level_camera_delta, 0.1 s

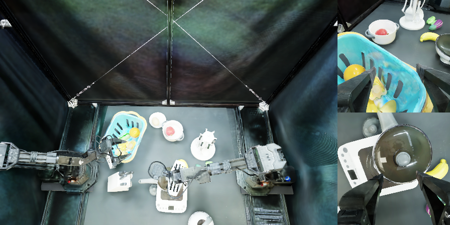R 30 1118 186, -22 97 7, 27 -1 96, 51. L -195 1085 335, 87 34 36, 39 -2 -92, 63. Camera 1240, 1 90 44, 100 -1 0

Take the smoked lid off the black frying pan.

R494490503500500503499 L500500500
